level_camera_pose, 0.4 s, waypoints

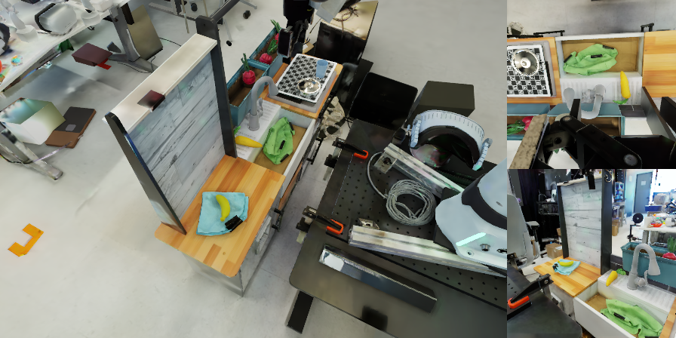R 111 450 682, 5 99 9, -47 11 -87, 85. Camera 854, 0 83 56, 100 0 0
R528613421505599509453511413085

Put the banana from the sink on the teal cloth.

R528613421505599509453511413084
